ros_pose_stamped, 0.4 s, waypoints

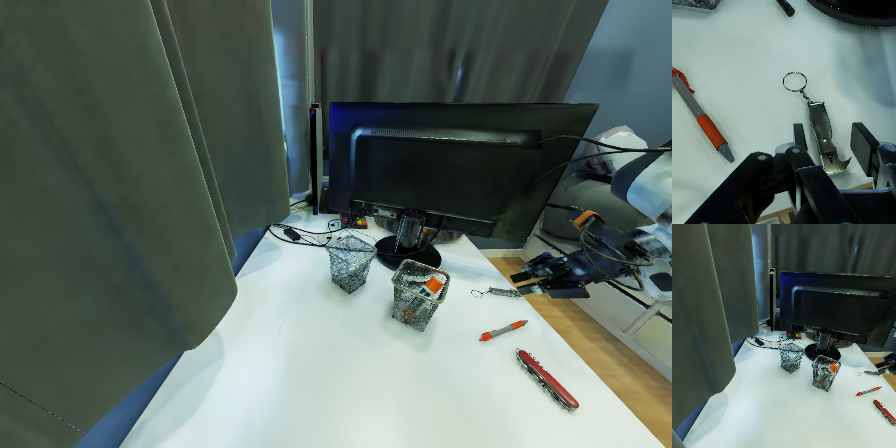R 593 -26 44, 49 58 -65, 74 -67 -3, 39. Camera 423 550 402, 80 -37 -47, -40 -92 3
pose: {position: {x: 0.5928, y: -0.0257, z: 0.0444}, orientation: {x: -0.832, y: -0.365, z: -0.376, w: 0.184}}
gripper: {position: 0.0390}

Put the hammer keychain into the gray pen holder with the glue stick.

pose: {position: {x: 0.6012, y: -0.0194, z: 0.0252}, orientation: {x: -0.833, y: -0.376, z: -0.371, w: 0.166}}
gripper: {position: 0.0392}
